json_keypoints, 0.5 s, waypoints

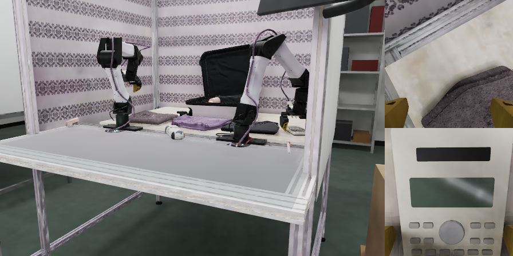R 291 -475 13, 23 13 -97, 46 -89 -1, 93. L 203 423 167, 27 45 -85, 86 -50 0, 70. Camera -1213 -687 312, 88 44 -20, 45 -89 0
{"right": {"points": [264.3, -489.6, 129.3, 265.6, -424.6, 13.8, 317.4, -524.6, 13.0]}, "left": {"points": [170.8, 368.8, 269.5, 241.7, 400.5, 167.5, 163.8, 445.9, 167.3]}}

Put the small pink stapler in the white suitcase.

{"right": {"points": [263.7, -489.5, 129.3, 265.5, -424.5, 13.8, 316.9, -524.7, 13.1]}, "left": {"points": [165.2, 367.7, 267.3, 234.4, 401.0, 164.8, 156.6, 445.8, 166.1]}}
